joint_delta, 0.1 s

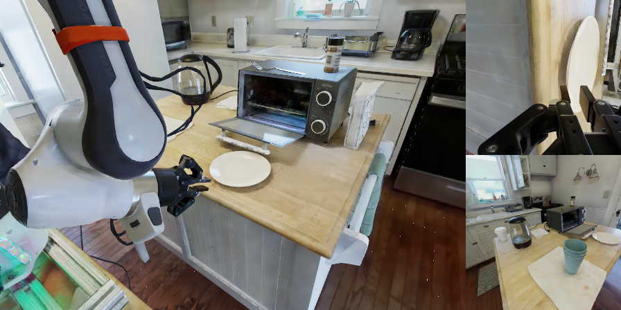R joints -8 16 -44 -164 129 116 -78, 334 -238 47, 86 -7 -51, 51 -4 86, 18. Camera 7 -549 404, 70 48 -53, 54 -84 -4

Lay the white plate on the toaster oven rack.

R495575543535547465506499
